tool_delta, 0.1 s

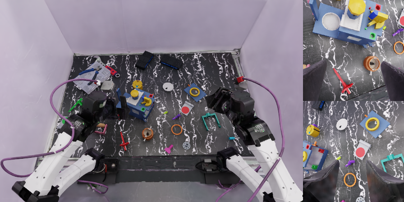R 258 697 411, -14 43 89, 92 39 -5, 44. L -155 731 384, 34 58 74, 94 -25 -23, 86. Camera 962, -1 87 50, 100 1 0

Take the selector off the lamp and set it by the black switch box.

R511453513517496483493
